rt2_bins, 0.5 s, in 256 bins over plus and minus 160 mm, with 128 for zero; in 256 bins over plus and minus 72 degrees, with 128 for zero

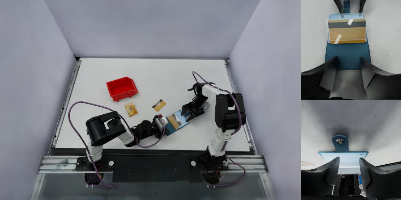R 267 -205 20, -18 23 -96, -85 -52 4, 45. L 204 -79 19, 45 -83 -32, -88 -48 0, 50. Camera -164 9 946, 51 0 -86, 0 -100 0

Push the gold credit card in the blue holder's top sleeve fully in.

0 126 129 127 128 128 128 134 128 128 128 128 128 128 120
